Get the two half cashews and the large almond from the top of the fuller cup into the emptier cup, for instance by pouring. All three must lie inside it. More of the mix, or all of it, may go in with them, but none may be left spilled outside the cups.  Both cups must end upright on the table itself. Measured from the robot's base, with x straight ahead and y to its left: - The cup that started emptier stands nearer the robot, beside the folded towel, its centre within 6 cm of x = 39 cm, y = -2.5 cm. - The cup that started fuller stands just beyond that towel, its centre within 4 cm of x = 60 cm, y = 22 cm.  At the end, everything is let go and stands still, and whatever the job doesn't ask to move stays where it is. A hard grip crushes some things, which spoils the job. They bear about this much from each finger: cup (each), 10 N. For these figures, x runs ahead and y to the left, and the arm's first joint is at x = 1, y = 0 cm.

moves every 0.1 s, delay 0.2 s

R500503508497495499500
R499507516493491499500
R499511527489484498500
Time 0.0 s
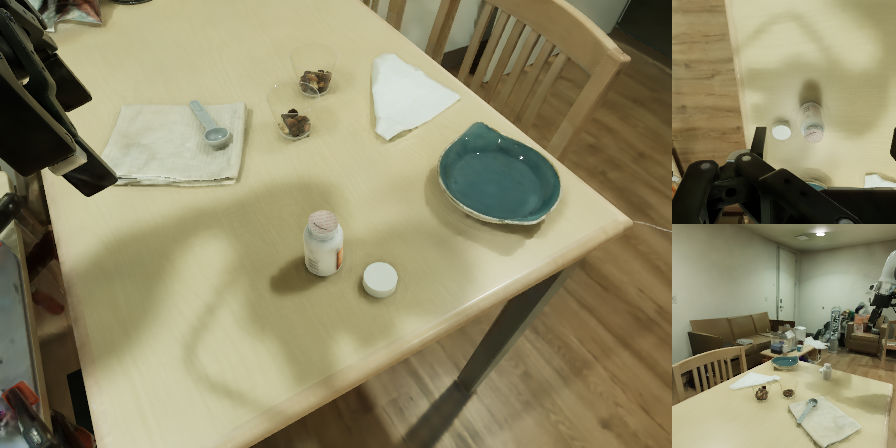C551 R463555305521597510453502588088e333476274

R500514533485480497500
R502516536483478496500
R502517537483477496500
R503517537483476496500
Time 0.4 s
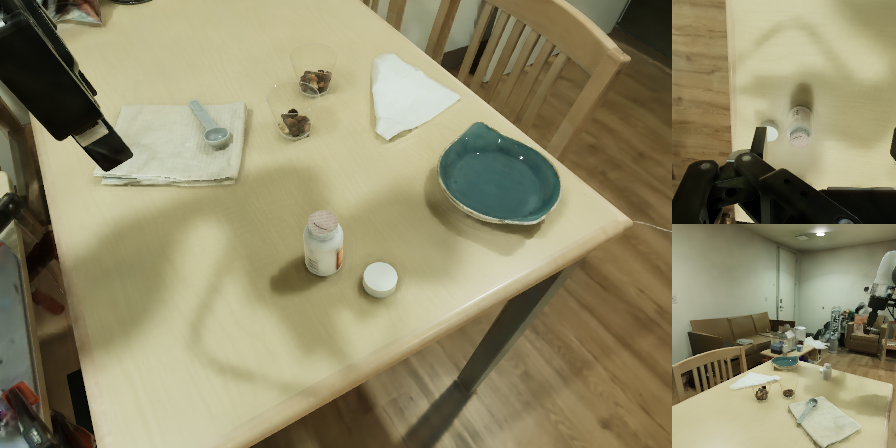C551 R462558312521598503442510581088e335475274

R503516537483476497500
R504516537483475497500
R504516537483475497500
R505515538483475497500
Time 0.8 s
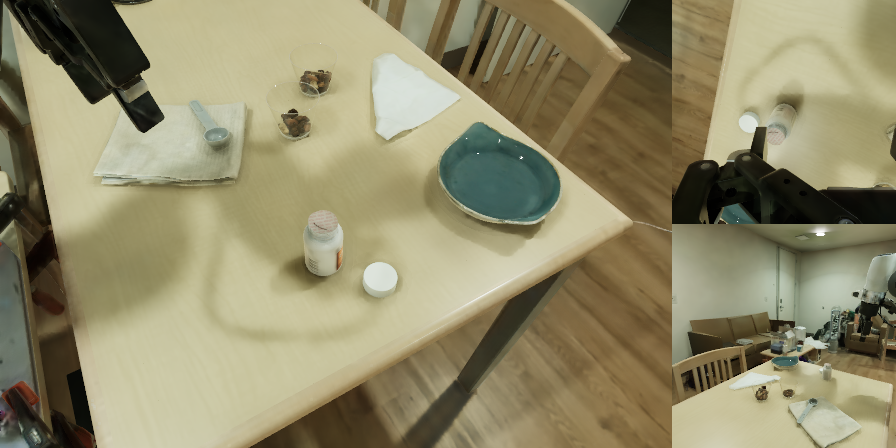C551 R461563323525596492426525563088e341471276

R506515538483476497500
R507514540483476497500
R508514541483476497500
R508514542483476497500
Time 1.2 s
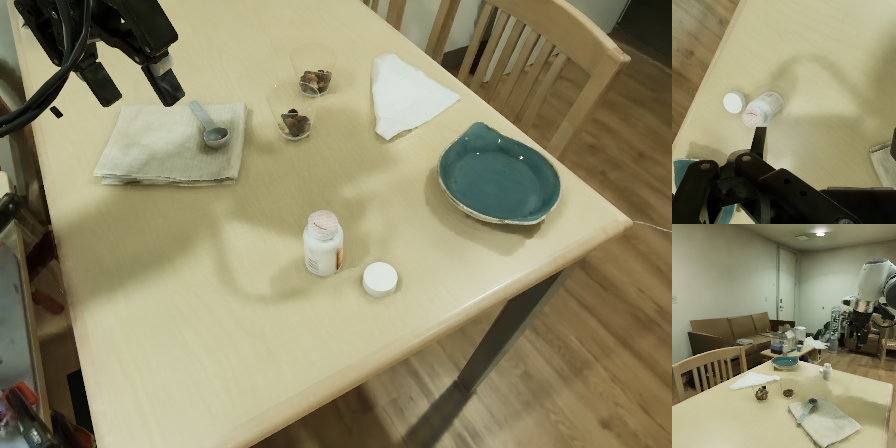C551 R460569334531593482415536539088e348467280

R508515542483476498500
R508515543483476498500
R508516544484477498500
R508516545484477498500
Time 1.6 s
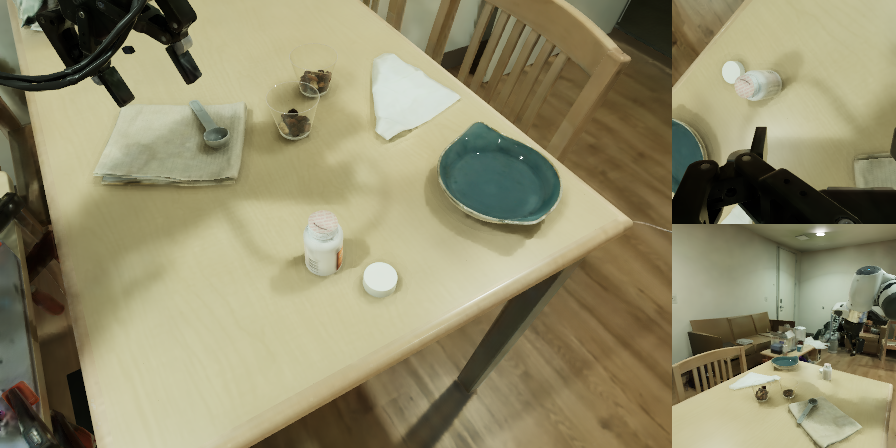C551 R460574344539588474410543511088e356464288

R507517545484477498500
R507517545484477498500
R507518544484478497500
R507518544484478497500
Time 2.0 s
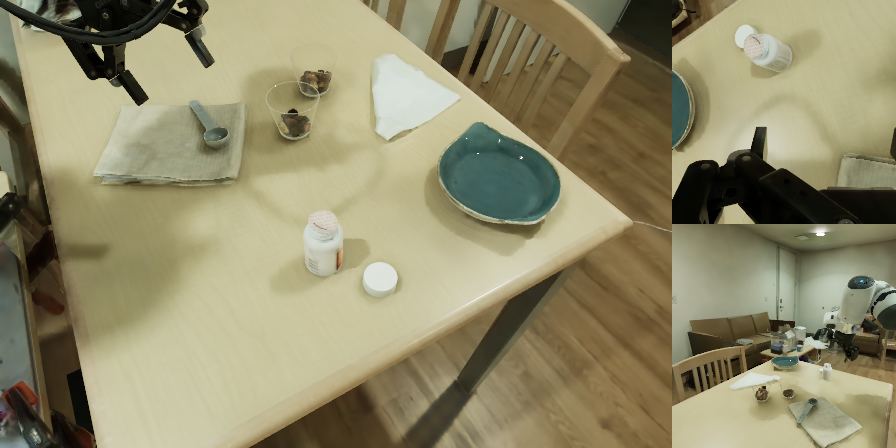C551 R461579356548583471412545482088e365462296

R507518543483479497500
R507518543483480497500
R507518543483480496500
R508519544484479496500
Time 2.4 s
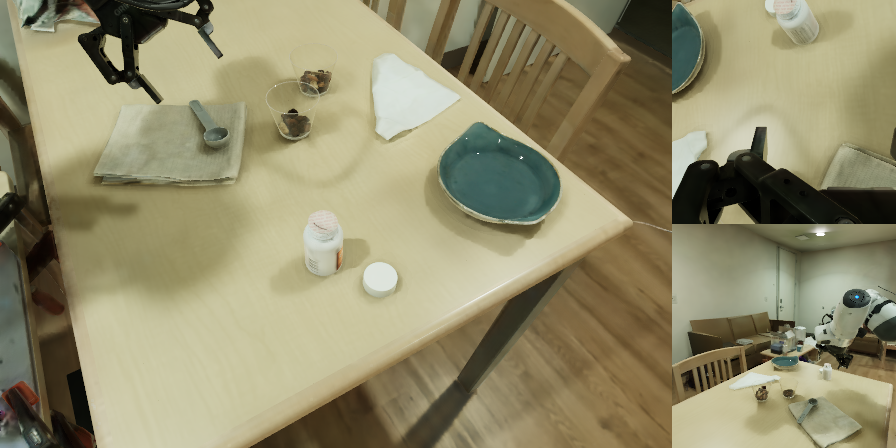C551 R461584367557576470421542455088e375462305

R508520544484479497500
R508521543484479497500
R509521543483479497500
R510522542482478497500
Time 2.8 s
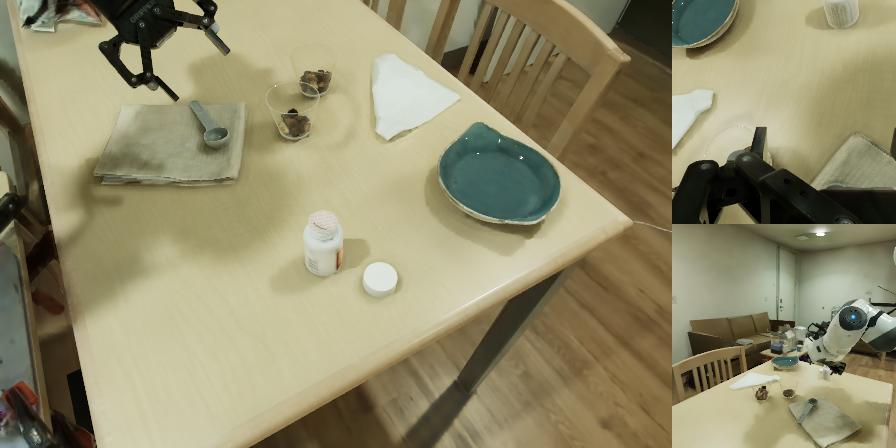C551 R462590378566570472435535433088e386464314

R510522542482478497500
R511524541482478497500
R511524539483478497500
R510517530487484497500
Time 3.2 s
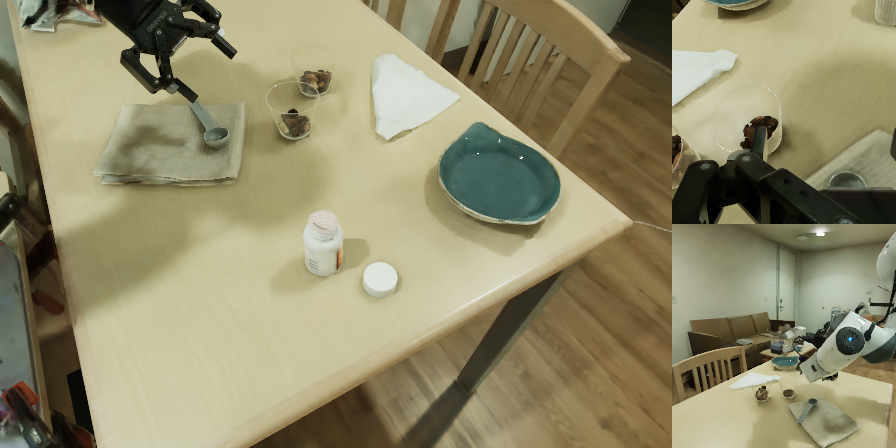C551 R463597388574563477453524415088e395469323

R510516526489486497500
R511512522490488497500
R511511521490488497500
R510509518491489497500
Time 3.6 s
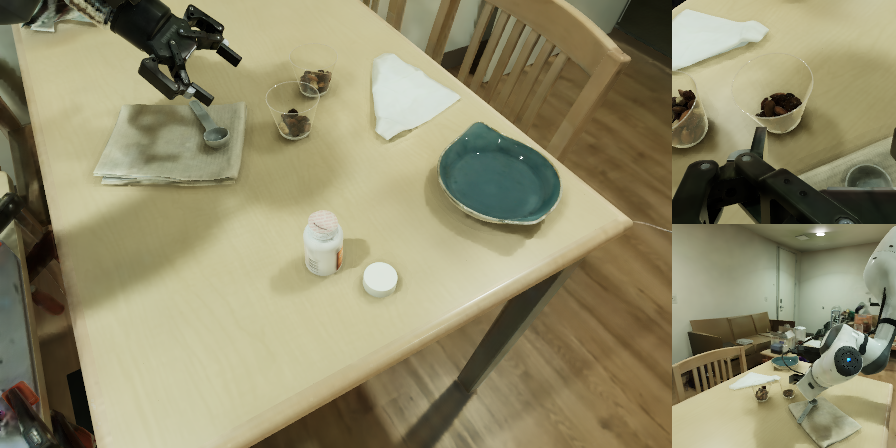C551 R464604396578560483469513406088e402475330

R510508516492491497500
R509506513493492498500
R509505512494493498500
R509504511495494498500
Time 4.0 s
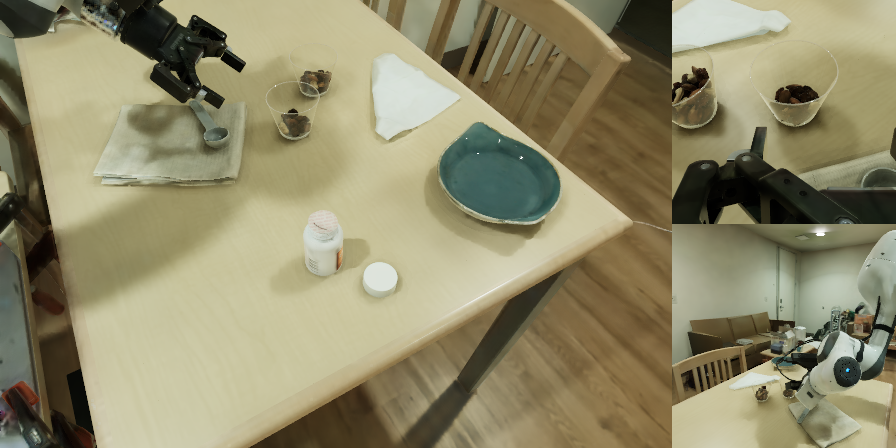C551 R466608400581557486479506403088e405478333

R509504511495494497500
R508503510495494497500
R507501509496495498500
R506499507497497498500
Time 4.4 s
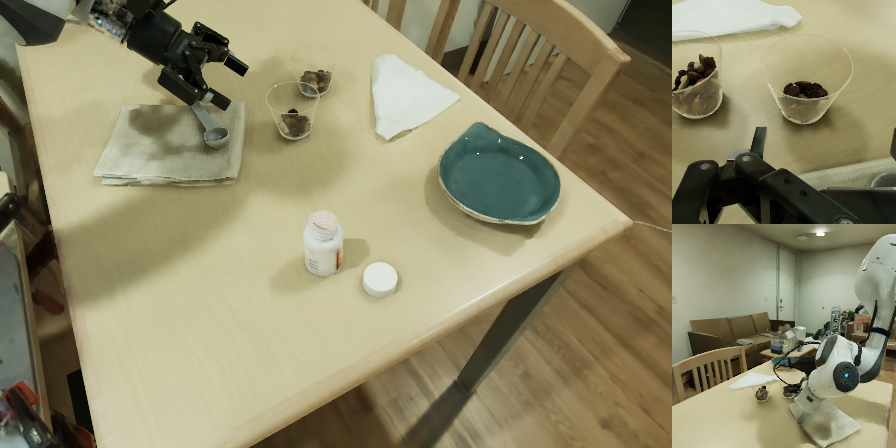C551 R467611401582556488484502401088e407480335

R506497506498498498500
R505496506
R505495505
R505495505
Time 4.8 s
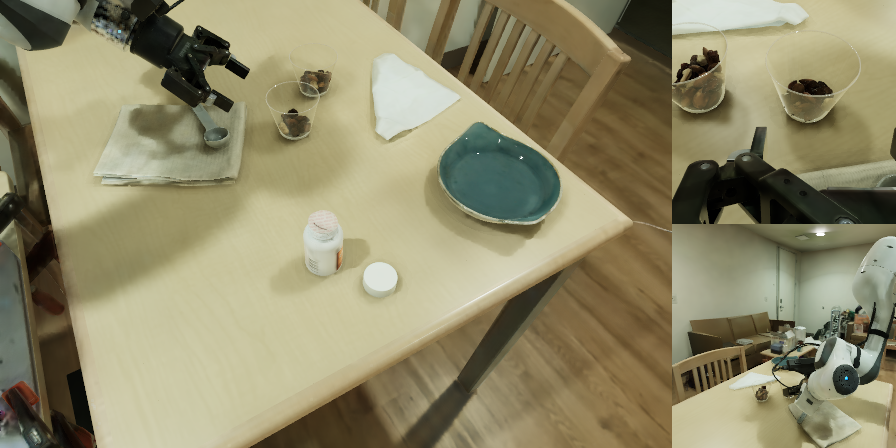C551 R467612402582556489486500401088e408481336

R504496504
R503498503
R501500501
hold
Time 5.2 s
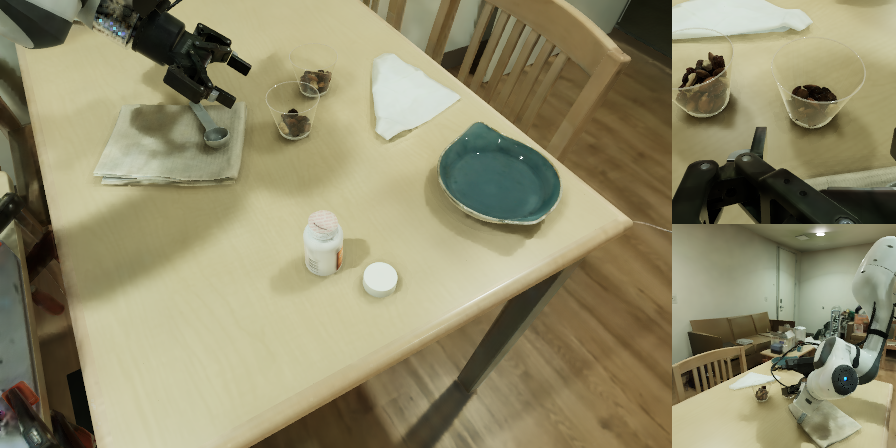C551 R468611403583555489487500401088e407481336

hold
hold
hold
hold
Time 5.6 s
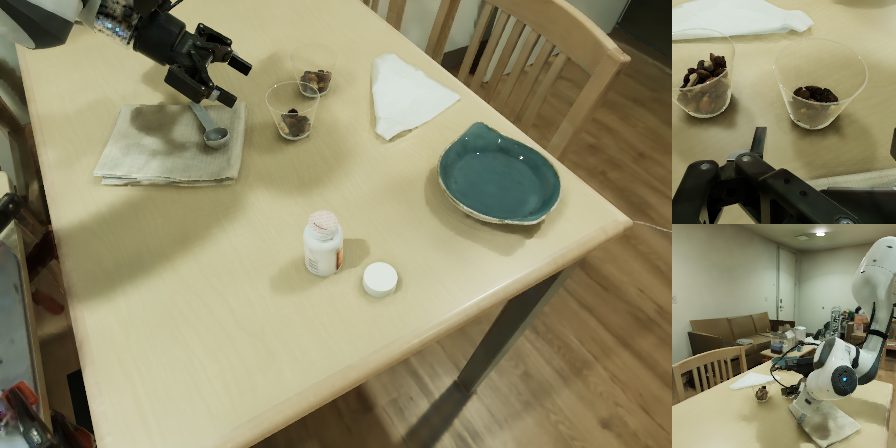C551 R469611403583554489488499401088e408481337

R511509500
R523519499
R527525499
R532533499
R532537500502501502500
R529535501503501503500
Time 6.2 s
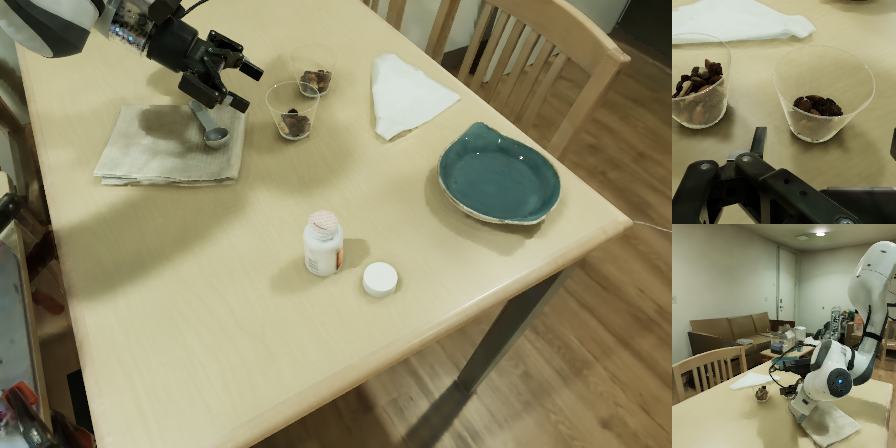C551 R474614402584553489488498401088e410484338

R529529500504501503500
R529522500504501503500
R524515500505501503500
R518510500504501503500
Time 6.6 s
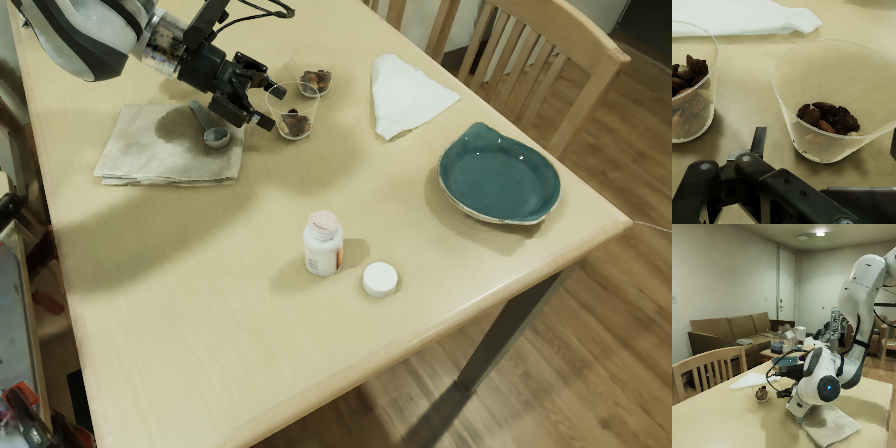C551 R484622402585552488489496401088e416490341

R510507500504501503500
R505505500504501503500
R501504499503500503493
R500504498503500503493
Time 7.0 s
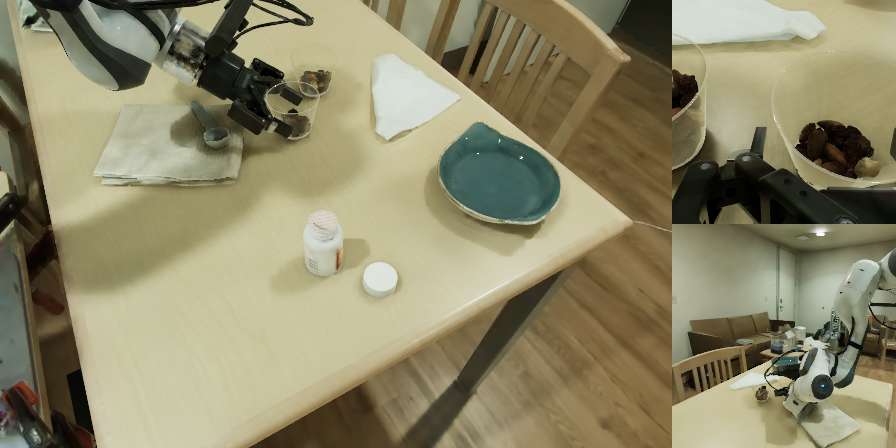C551 R490624401584552488488497401088e419493341

R499491496503500503495
R498477495503501503500
R498466495503501503500
R497457495503500503500
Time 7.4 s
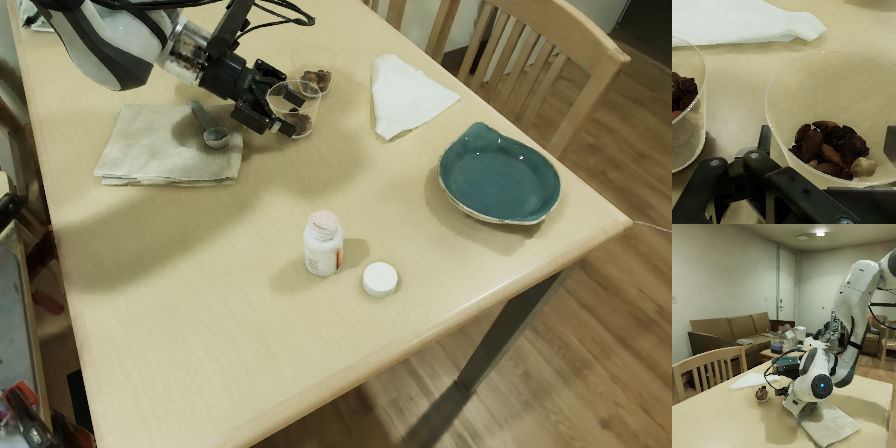C551 R491624401584552488488498401081e419492341

R494466492502500503500
R491477490501501504500
R489489488501501504500
R489497489501501504500
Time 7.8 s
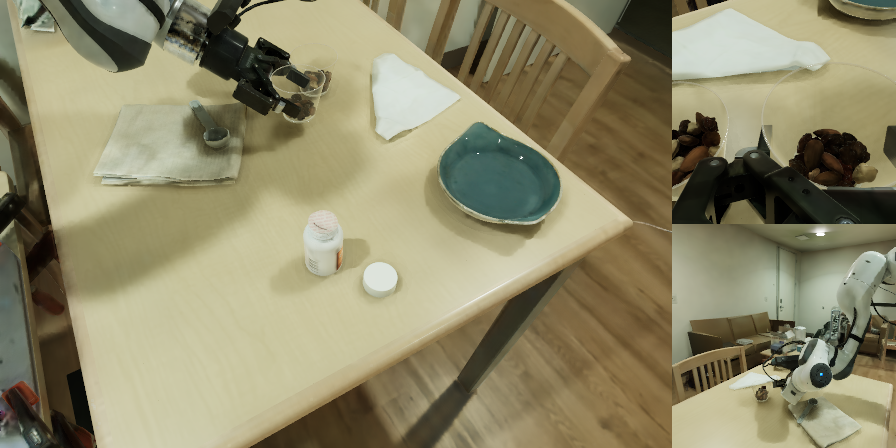C551 R493614403585551490488500401081e416488338

R491499490501501504500
R492498491501501504500
R494497493501501503500
R496495495
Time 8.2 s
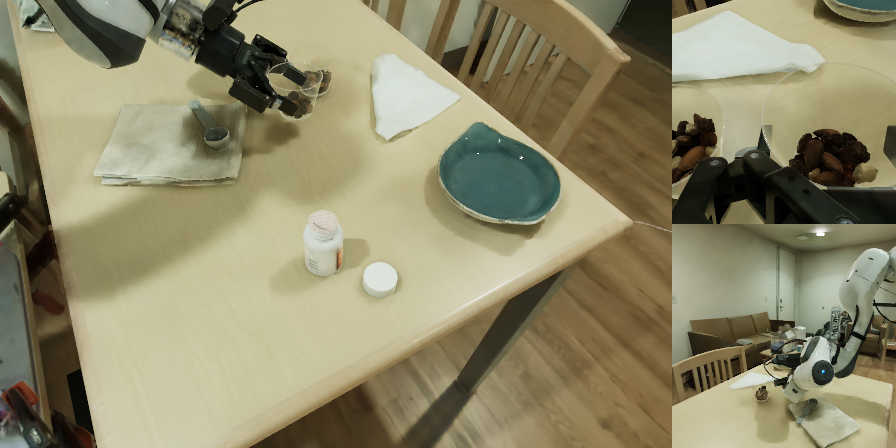C551 R491614401585552490488499401081e415486337

R497496497
R498498499
hold
R500502501
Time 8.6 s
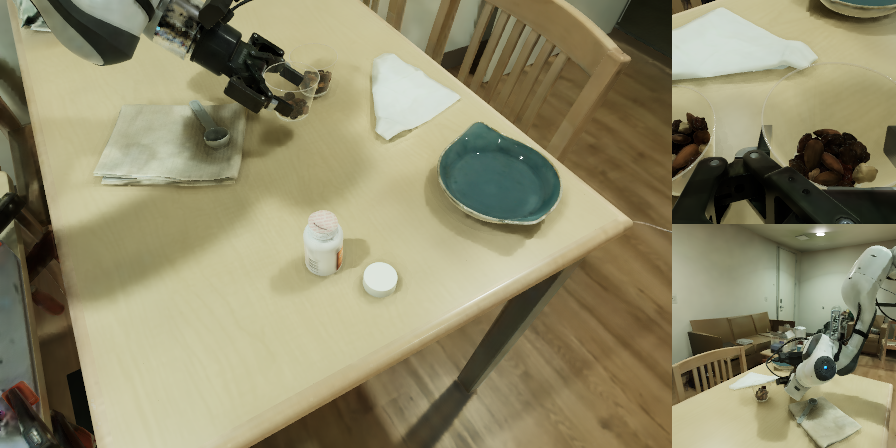C551 R490612400583554490487500401081e415484335

R501502501
R501502502
R501502502
R501502502
R501502502
R501502502
R501502502
R499501491500501500500
R496500481500502500500
R492499467500504500500
R488497455500505499500
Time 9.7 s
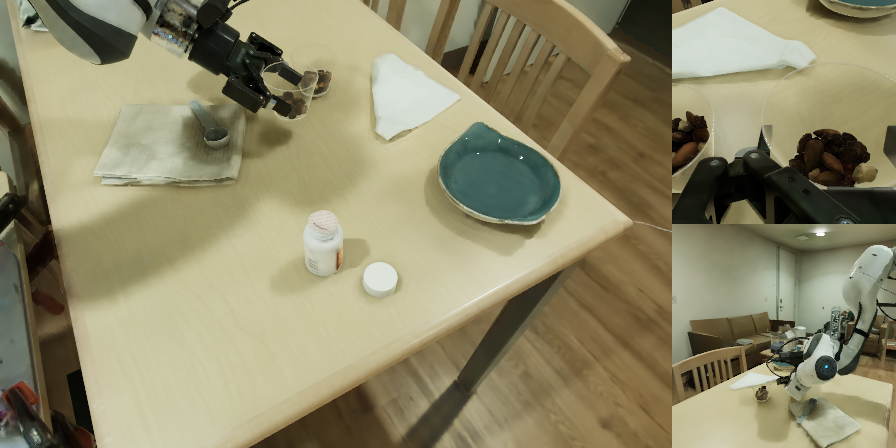C551 R489612399583555489488500401081e414484334

R488492456501505498500
R487489452502505497500
R486486450502506497500
R486486448502506496500
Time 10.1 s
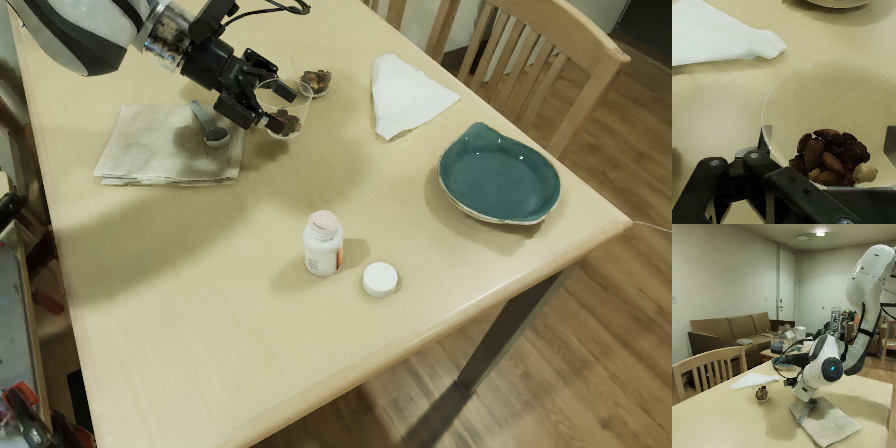C551 R487615390582555485484497401081e413482333

R485486446502506496500
R485486445502506496500
R485486446502506496500
R486487446503506496500
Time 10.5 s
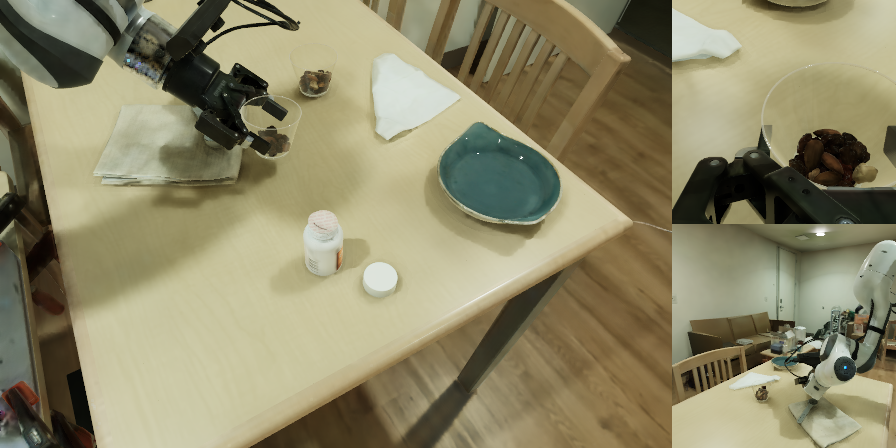C551 R483614377581555481480497402081e410478329

R486487446503506495500
R486488447503505495500
R486489448502505495500
R487489448502504495500
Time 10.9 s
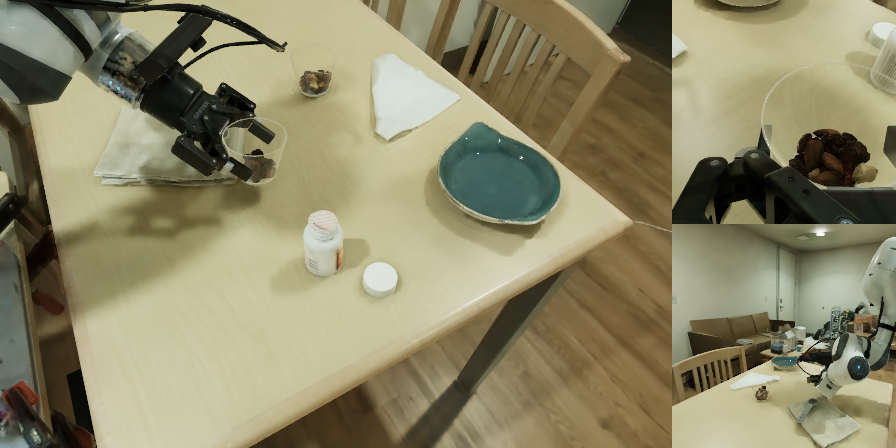C551 R479614363580554476474497404081e406474325

R489490450502504495500
R489492450503504495500
R489495450503504495500
R491495456503503495500
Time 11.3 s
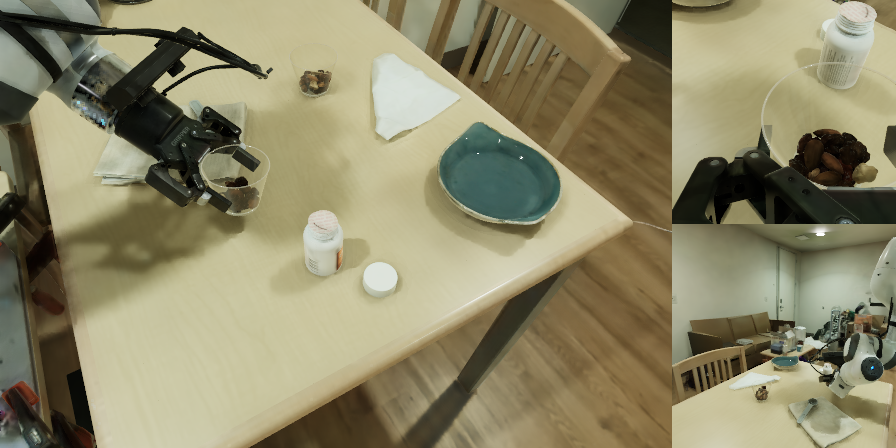C551 R474614348579554471468496405081e403471321

R493501462502503495500
R495504470502503495500
R498504479503502495500
R500509488503501495500
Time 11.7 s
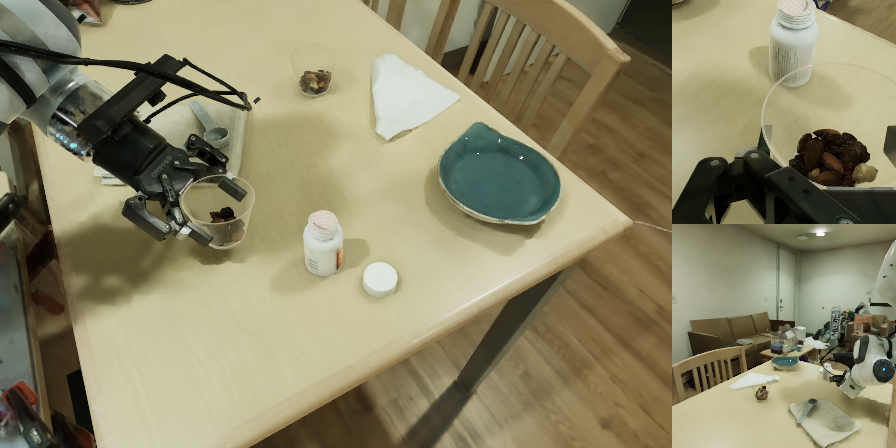C551 R471616336578553468464496407081e402470319

R502512493503500496500
R503514496502500496500
R504515498502500497500
R506513500502500497500
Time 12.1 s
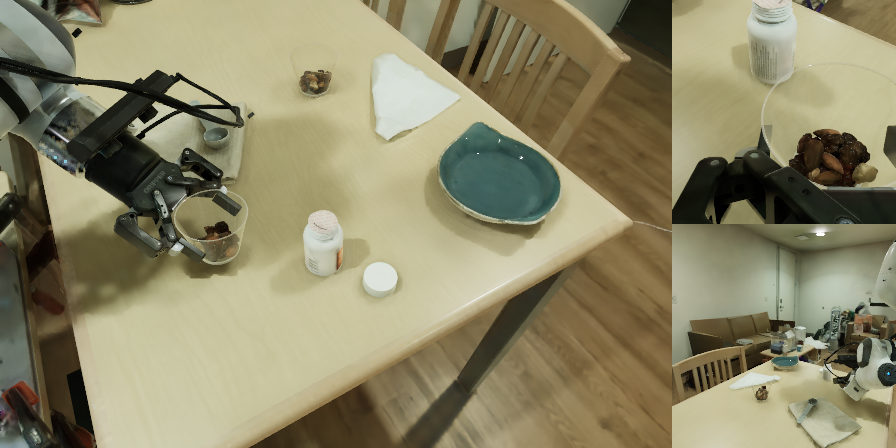C551 R469618332579552467463497407081e404471320

R507512502503499497500
R507511503503499497500
R507510502503499496507
R507509502503500496507
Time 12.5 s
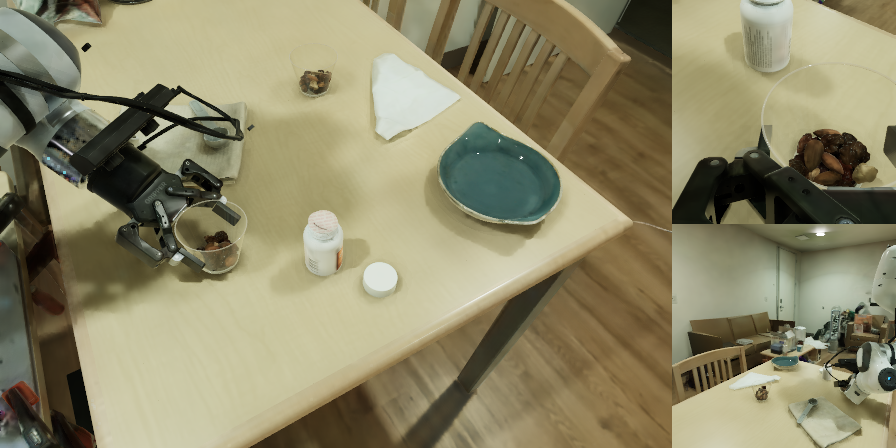C551 R469622331579552467463497407081e407473322

R507506502502500497505
R506504503502500497500
R506502503502499497500
R506500502502499497500
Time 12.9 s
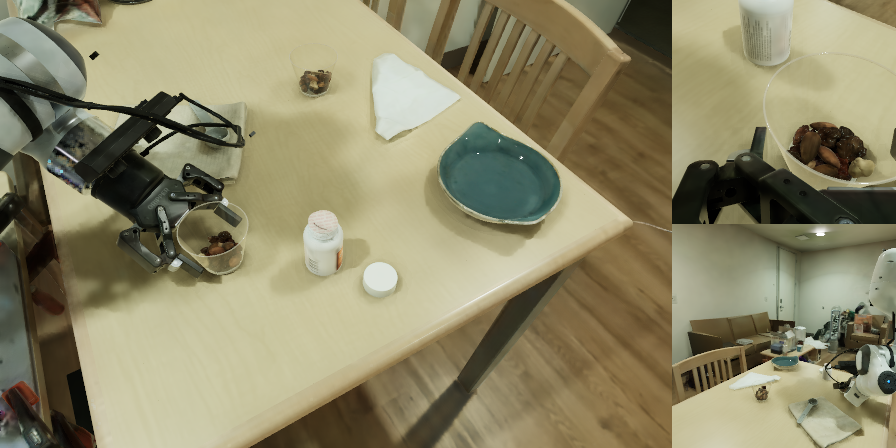C551 R469624331579552466463497407088e409475323

R506500502503499497500
R506500502503499497500
R505500501502500497500
R503500501
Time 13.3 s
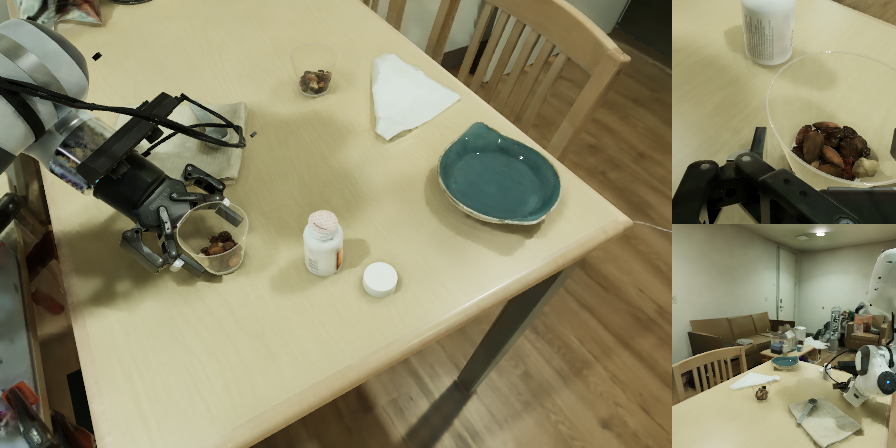C551 R469624332579552467463498407088e410475324

hold
hold
hold
hold
